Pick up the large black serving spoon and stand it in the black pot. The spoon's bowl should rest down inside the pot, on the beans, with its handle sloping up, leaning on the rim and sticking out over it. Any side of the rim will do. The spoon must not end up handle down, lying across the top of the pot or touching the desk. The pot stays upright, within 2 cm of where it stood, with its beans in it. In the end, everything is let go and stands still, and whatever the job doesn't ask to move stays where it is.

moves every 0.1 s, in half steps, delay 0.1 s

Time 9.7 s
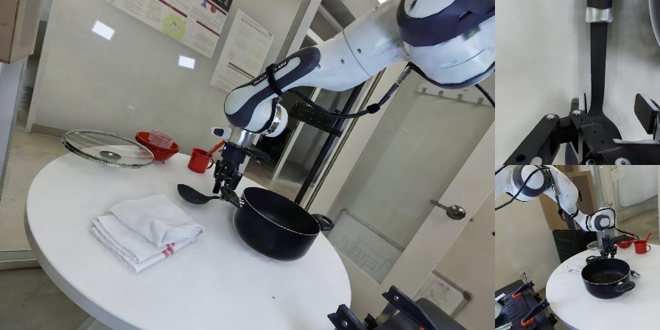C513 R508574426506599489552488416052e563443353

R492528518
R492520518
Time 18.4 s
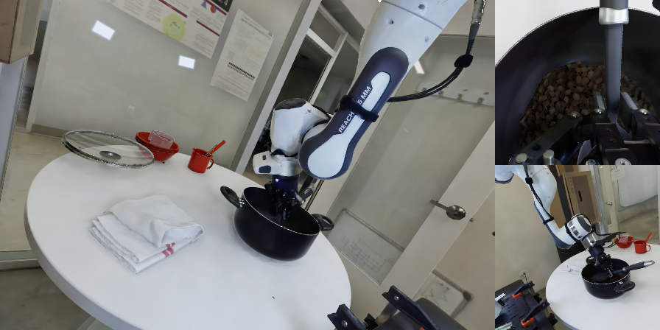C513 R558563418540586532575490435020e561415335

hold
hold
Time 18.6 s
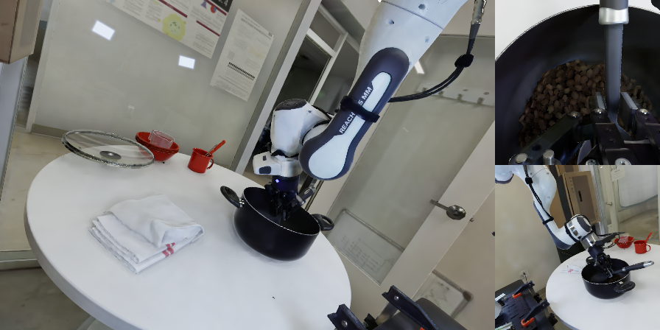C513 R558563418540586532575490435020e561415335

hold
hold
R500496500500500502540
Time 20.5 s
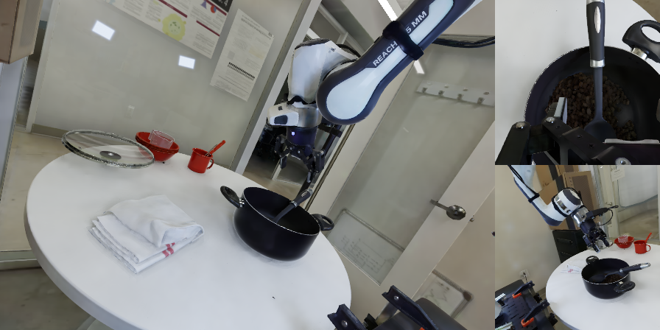C513 R553528416538585536576494435088e575395320

R504502484492502496500
R502506488492502496500
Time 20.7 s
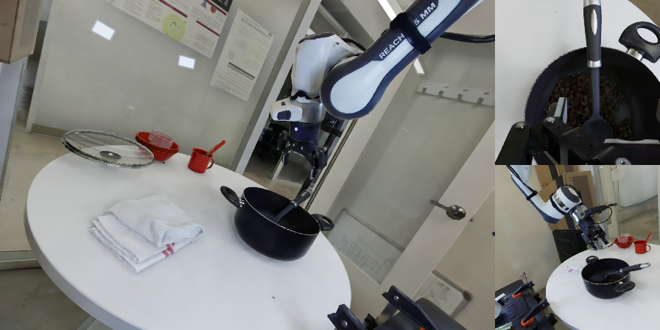C513 R553528415538586535576493435088e576394319

R500504490492500496500
R498502496
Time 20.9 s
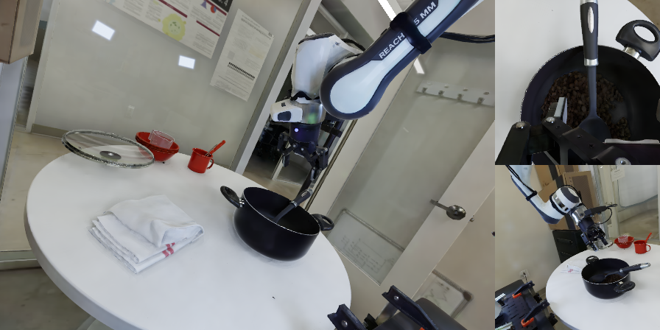C513 R553528413539586533575491435088e576394319

hold
R498498506
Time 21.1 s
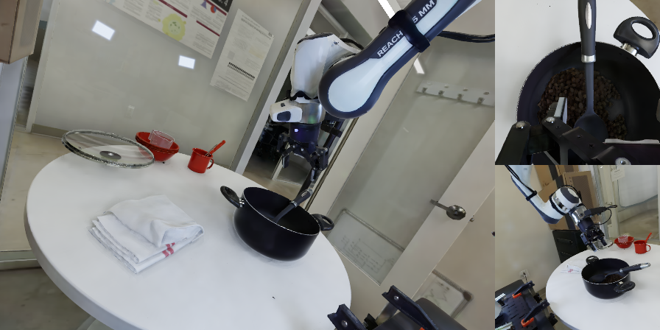C513 R553528413539586532575490435088e576394319

R498498508
R498500506
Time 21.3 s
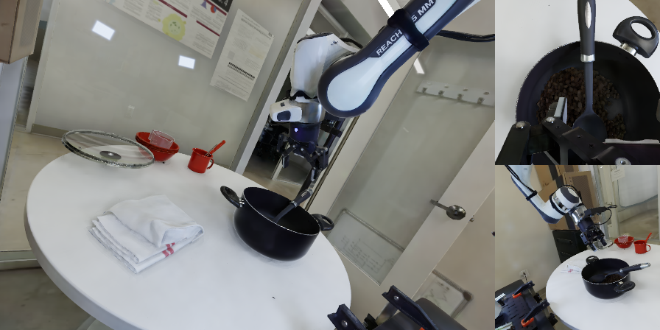C513 R553528413539586532575490435088e576394319

R498502506
R500504504
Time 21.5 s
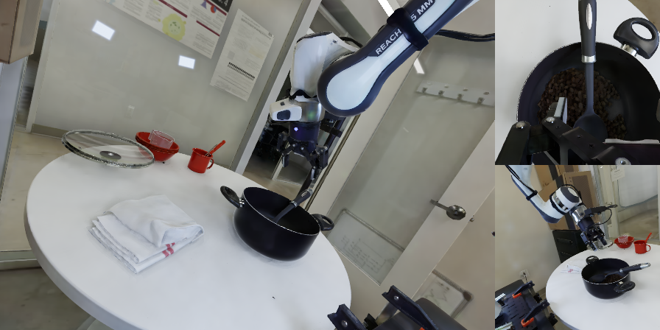C513 R553528413539586532575490435088e576394319

R500504502
R500504502
R500504502
R500504502
hold
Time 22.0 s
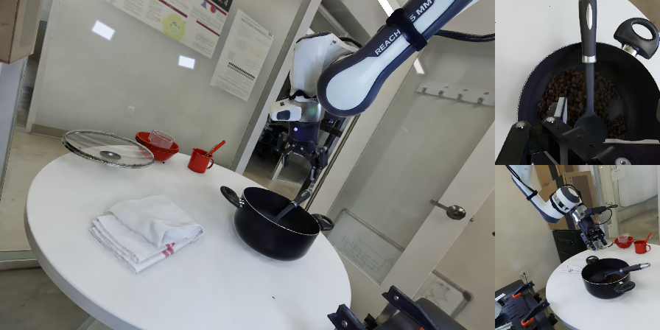C513 R553528413540586532575490435088e576394319

hold
hold
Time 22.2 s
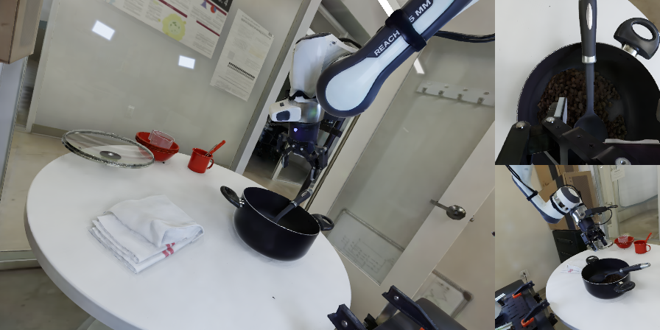C513 R553528413540586532575489435088e576394319

hold
hold
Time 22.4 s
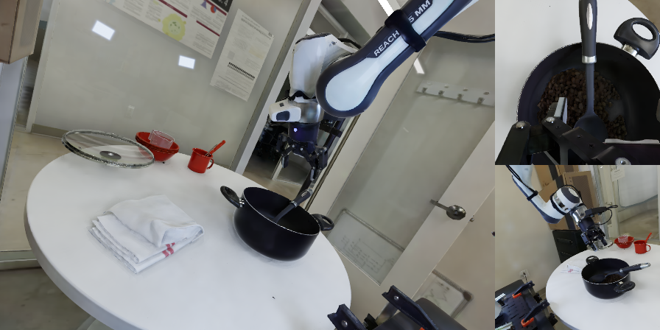C513 R553528413540586532575490435088e576394319

hold
hold
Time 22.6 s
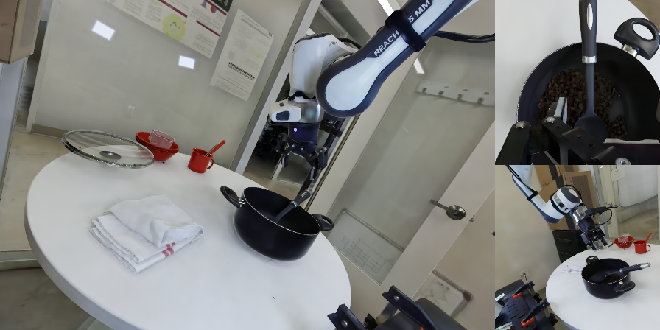C513 R553528413540586532575490435088e576394319

hold
hold
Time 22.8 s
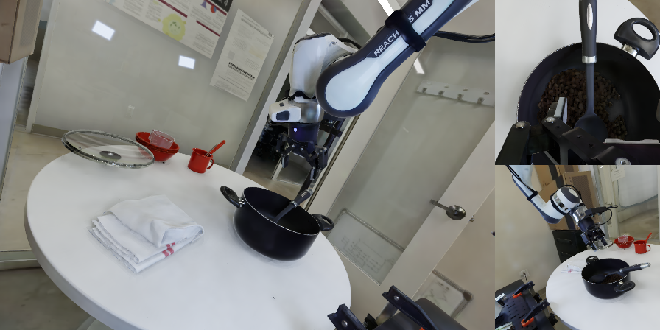C513 R553528413540586532575490435088e576394319

hold
hold
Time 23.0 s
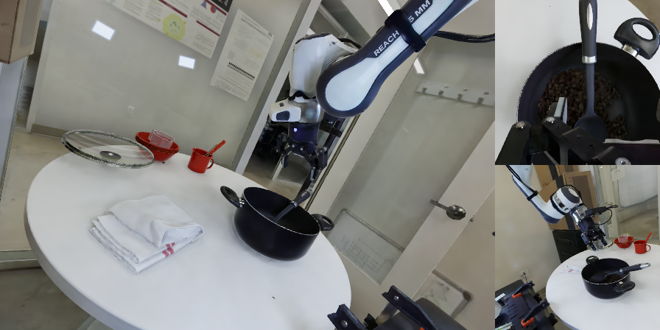C513 R553528413540586532575490435088e576394319

hold
hold
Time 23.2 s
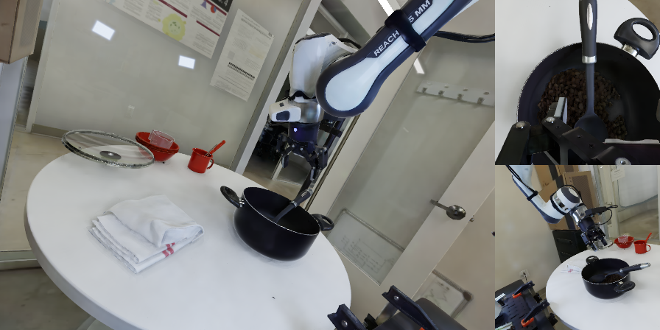C513 R553528413540586532575490435088e576394319

hold
hold
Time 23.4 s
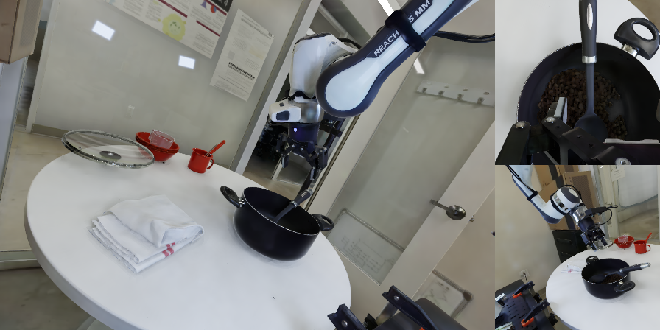C513 R553528413540586532575490435088e576394319

done
